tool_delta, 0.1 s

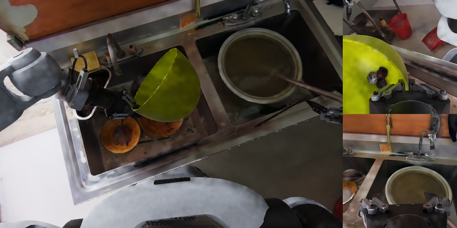R 423 586 230, -39 60 70, 88 0 48, 90. L -71 620 175, 72 69 -12, -51 40 -76, 6. Camera 814, 0 96 28, 100 0 0

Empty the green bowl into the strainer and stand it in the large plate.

L494524455515503474494
